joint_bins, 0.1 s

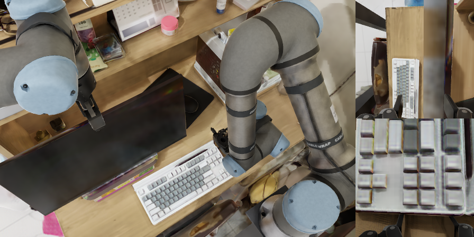R joints -86 -141 -147 18 104 -86, 320 -353 19, 1 24 -97, 100 0 1, 55. L joints -106 -90 -88 -95 89 -106, 418 43 543, -7 0 -100, 100 0 -7, 56. Camera 36 52 1127, 42 -26 -87, -53 -85 0

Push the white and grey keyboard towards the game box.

134 127 127 131 128 134 158 128 128 128 128 128 128 164
